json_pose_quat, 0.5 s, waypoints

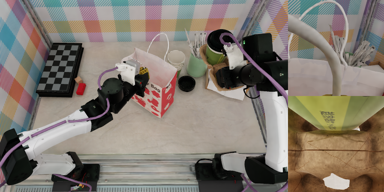R 244 -267 371, 56 11 -82, 26 -97 4, 25. L 294 5 344, 81 -58 -5, -56 -81 18, 3. Camera -171 2 949, 51 1 -86, 0 -100 -1
{"right": {"position": [0.244, -0.267, 0.371], "rotation": [0.018, -0.945, -0.129, -0.301], "gripper": 0.025}, "left": {"position": [0.294, 0.005, 0.344], "rotation": [0.268, 0.708, -0.156, 0.635], "gripper": 0.003}}

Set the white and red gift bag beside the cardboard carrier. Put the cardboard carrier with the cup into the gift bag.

{"right": {"position": [0.230, -0.258, 0.369], "rotation": [0.047, -0.945, -0.163, -0.279], "gripper": 0.040}, "left": {"position": [0.247, -0.017, 0.304], "rotation": [0.306, 0.706, -0.236, 0.593], "gripper": 0.000}}
